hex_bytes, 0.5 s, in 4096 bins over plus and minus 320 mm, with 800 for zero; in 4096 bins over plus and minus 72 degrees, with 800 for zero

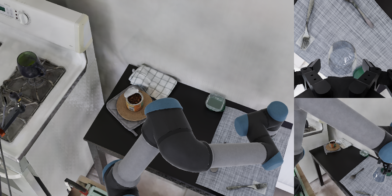R 483 1473 716, -1 100 0, -32 0 95, 85. Camera 1615, 0 84 55, 100 0 0

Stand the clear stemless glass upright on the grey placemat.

8B07B56DE800800800000
